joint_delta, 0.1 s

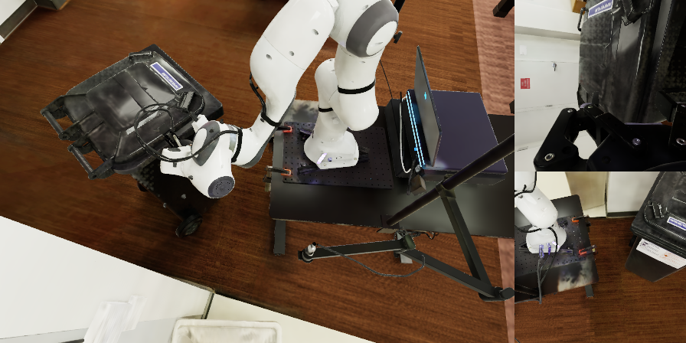R joints 28 5 8 -132 -77 113 34, 544 140 302, 62 -65 -43, -40 21 -89, 76. Camera 239 612 1058, 2 -44 -90, -100 -7 1

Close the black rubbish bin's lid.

R499506499507500499500499
